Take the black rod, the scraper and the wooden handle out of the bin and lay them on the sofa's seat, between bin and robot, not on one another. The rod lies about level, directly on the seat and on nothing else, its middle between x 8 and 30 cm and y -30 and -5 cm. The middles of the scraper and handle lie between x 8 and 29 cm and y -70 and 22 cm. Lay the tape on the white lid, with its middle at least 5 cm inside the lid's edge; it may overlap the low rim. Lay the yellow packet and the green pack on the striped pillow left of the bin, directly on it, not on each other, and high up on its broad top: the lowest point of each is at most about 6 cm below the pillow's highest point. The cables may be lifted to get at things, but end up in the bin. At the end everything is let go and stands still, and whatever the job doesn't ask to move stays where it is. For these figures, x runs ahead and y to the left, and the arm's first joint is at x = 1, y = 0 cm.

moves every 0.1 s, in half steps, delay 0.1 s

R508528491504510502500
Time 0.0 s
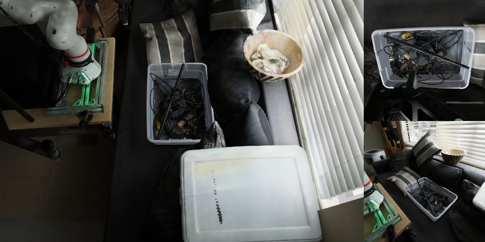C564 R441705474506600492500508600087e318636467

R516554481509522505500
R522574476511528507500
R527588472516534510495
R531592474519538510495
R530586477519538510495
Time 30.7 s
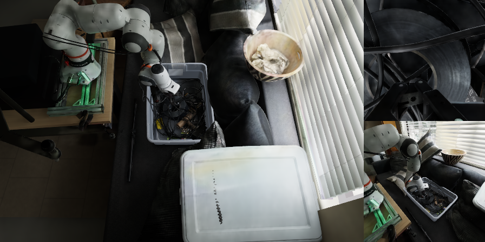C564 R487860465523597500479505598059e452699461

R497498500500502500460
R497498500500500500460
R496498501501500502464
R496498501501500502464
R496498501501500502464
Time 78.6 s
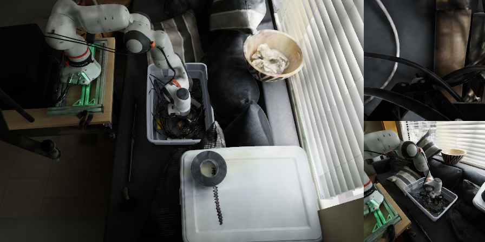C564 R502867429499600500575501434054e452707463

R496496501498500501465
R495496497498500501465
R496496495500500500465
R496496495
R499496496
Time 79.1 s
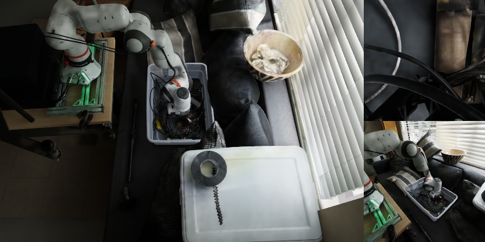C564 R501867430499600500576501435039e452707464

R499498496
hold
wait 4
R503470500
R504438499
R506392500
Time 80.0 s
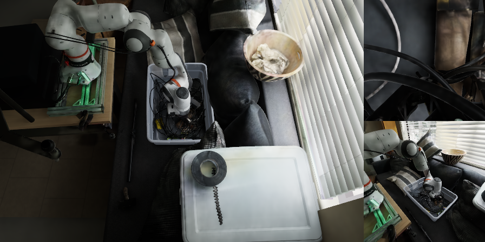C564 R501865429499600500576501434039e452704464

R503354503
R498328507
R492316512
R481316511
R474320506502496506490
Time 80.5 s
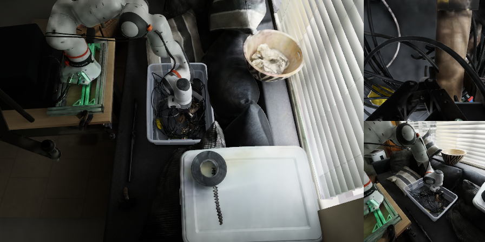C564 R504841427501600499574499433039e451684465

R453344475501490504490
R435366445501482504490
R428412427501478504490
R427450420504478505490
R436476421503478503490
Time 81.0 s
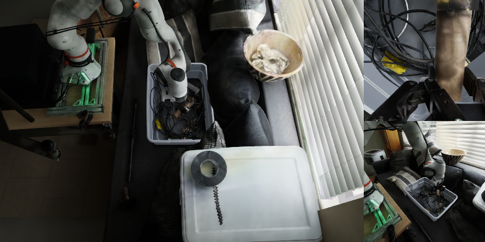C564 R496816419500600498578499437039e443662466

R460490440503482503490
R467494442503482500490
R472492442502480499490
R469492435502478499490
R478490443502482499490
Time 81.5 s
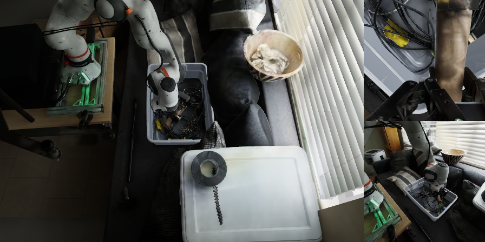C564 R484815406498600499583501444039e441659457

R477490438502482496490
R476488437502480496490
R471490431502478496490
R477490441500482497490
R477490438500482497490
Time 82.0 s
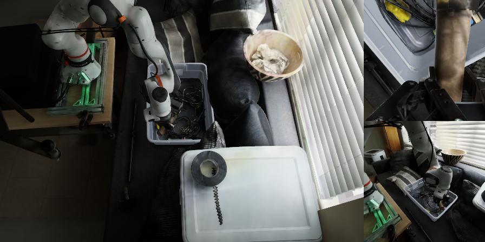C564 R476815395498600500587502451039e439658449

R476490434500482497490
R474490428500480497490
R481490440500482497490
R480490433502482496490
R480492430500480494490
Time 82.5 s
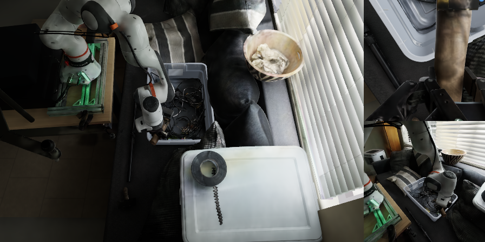C564 R466815381497600499591502458039e436658440

R477492420500478494490
R486494431500482494490
R487494425500482497490
R488494421500482497490
R486496415500480497490
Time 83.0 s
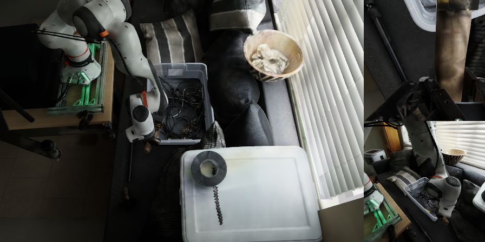C564 R457814370498600499594502466039e431658432

R491498427502482496490
R485512423502480496490
R483526420503480497490
R479538413502478499490
R489538425502482499490
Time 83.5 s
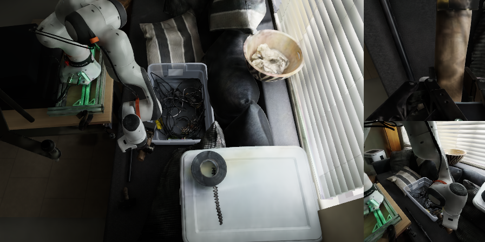C564 R449813358499600499597501474039e427659425

R495560431502486499490
R499580440502490499490
R501596442502492499490
R506586448500492500490
R507594450499492498490
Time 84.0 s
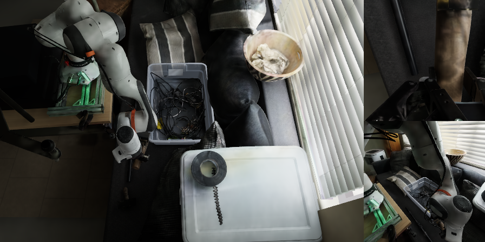C564 R443821350499600500598501478039e425666417

R510600453499492498490
R511608454497494497490
R514594457497494497490
R512600458497494497490
R512604458497494497490
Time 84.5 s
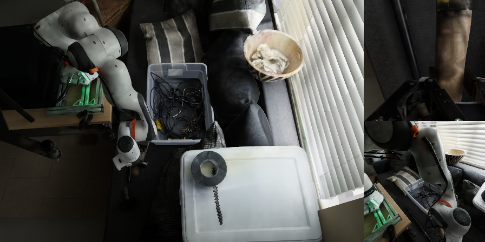C564 R440836347498600501598502479039e425679411

R515608459497494497490
R515596462497494497490
R516592466496494495490
R520582470496494495490
R521574475496494495490
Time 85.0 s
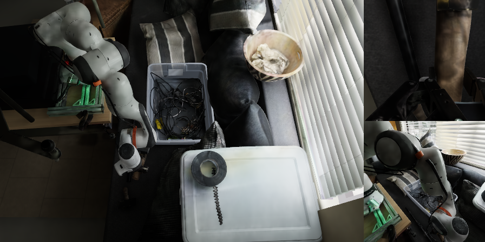C564 R439849344497600501598503479039e425691407

R520566478499494496490
R520558478499494496490
R520550480499496496490
R519546482499496496490
R520542483
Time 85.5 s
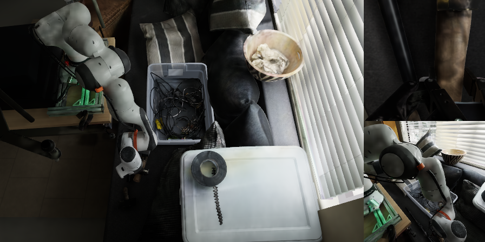C564 R439857343498600500598502479039e424700406

R518542485
R518542485
R517538486
R517532486
R515528487
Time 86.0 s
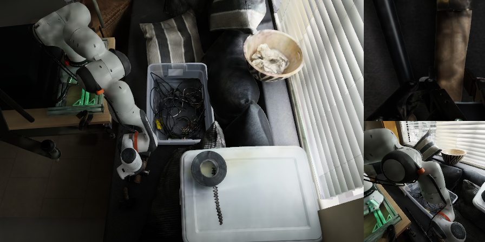C564 R439861342498600500598502480039e424704406

R515524487
R515522487
R515518487
R514512488
R511506491
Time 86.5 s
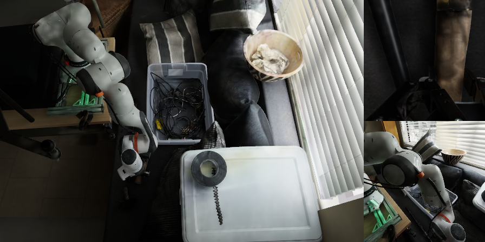C564 R440864342499600500598501481039e423706405

R509500495
R504496499
R501494502
R498494504
R498496504
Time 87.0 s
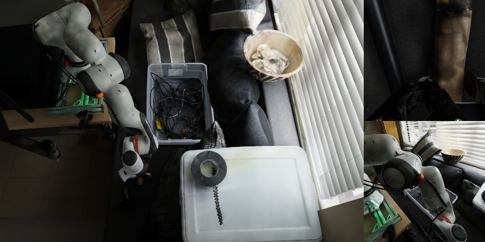C564 R442865340500600500598500481039e422708405

R498496504
R497496503
R497496503
R497496503
R497496503
R497496503
R497496503500500503516
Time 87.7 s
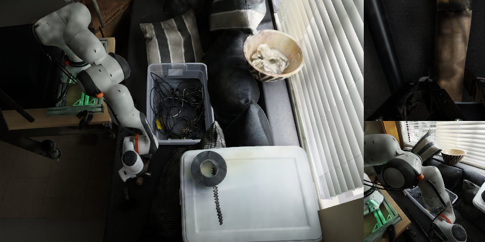C564 R442865340500600500598500481039e422708405

R497496503500500503516
R497496503498500501516
R497496503498498501511
R497496503
R497496503
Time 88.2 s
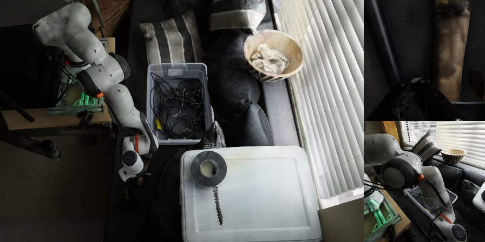C564 R442864340500600500598500481055e422708405

R497498503
R496498501
hold
hold
hold
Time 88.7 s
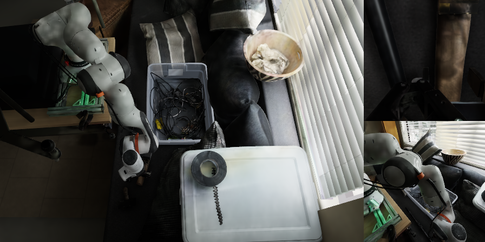C564 R441864341499600500598501481055e423707405

hold
hold
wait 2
R503456500
R503410500
R505372512501504502500
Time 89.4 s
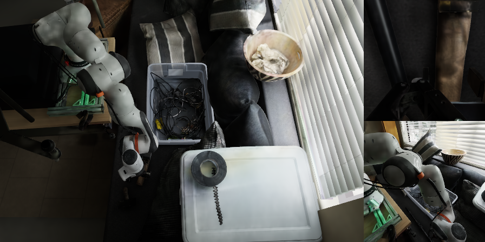C564 R441862340499600499598501481055e423705406

R509348526501508502500
R513354552500522506500
R516368575496538508500
R518386592495548512500
R523398598493552514500
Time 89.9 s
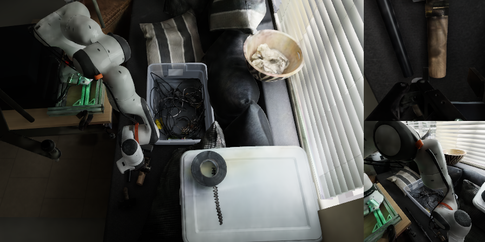C564 R444839343497600496596502472055e428684412

R524406600490554513500
R524412597490554513500
R523424593491552511500
R522434589491550511500
R518452568494540508500
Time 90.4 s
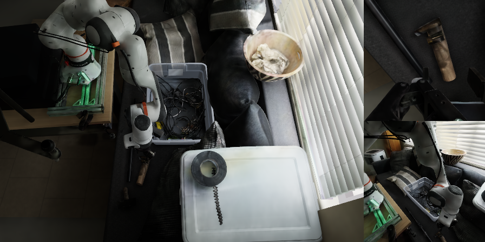C564 R449823361486599492583507444055e438670433

R518464568497536503506
R522472573497534497506
R524474582499534493506
R528480589499532493507
R532484594499530493506
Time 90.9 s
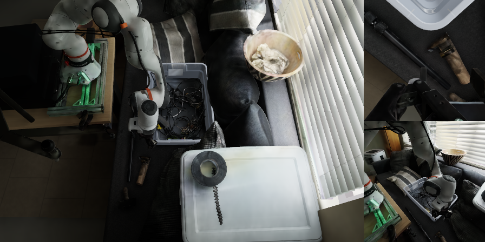C564 R452817375482598492569507428061e442664448

R533490595498530491506
R528494568498522491500
R528498568498522491506
R532502572498524491506
R535504583498528491506
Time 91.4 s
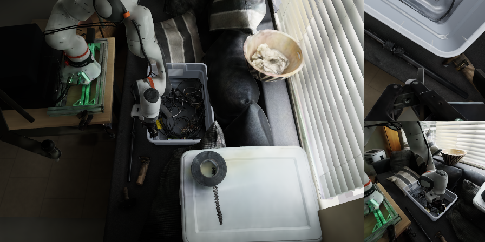C564 R454816391483598494559505419070e442660457

R534502565498522491500
R536502571498522491506
R537504576497524490506
R538504586498528488506
R535502567498520491500
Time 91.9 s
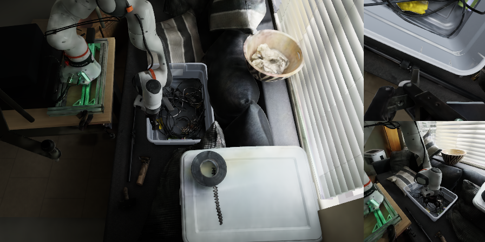C564 R457818405485599495548503412079e442659464

R534512568498522491507
R535520570498528491507
R537532578498532488507
R535552573500526487500
R532574560501518489500
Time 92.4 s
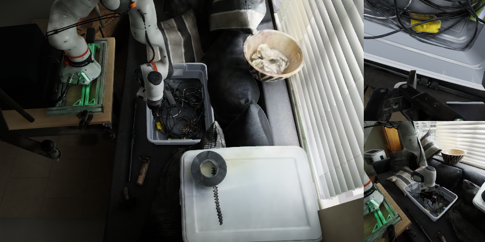C564 R460821419488599496535501406087e442659468

R526592546502514490500
R524610522502508490500
R529622504504506489500
R532624491505504488500
R532606489505504491500
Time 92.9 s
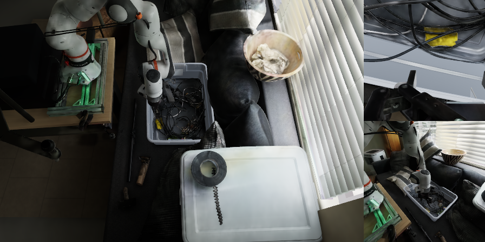C564 R460833428492600496530499405087e445667464

R534596490505504491500
R535582494505504491500
R535574502504504492500
R534568503504504492500
R530560501504504492500
